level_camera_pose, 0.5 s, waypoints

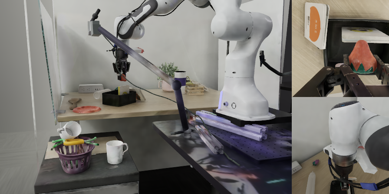R -141 153 1484, -1 100 1, -54 0 -84, 41. Camera 306, 0 18 98, 100 0 0
R465538621499600501446500416041

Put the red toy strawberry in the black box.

R458538624500600500444500417002
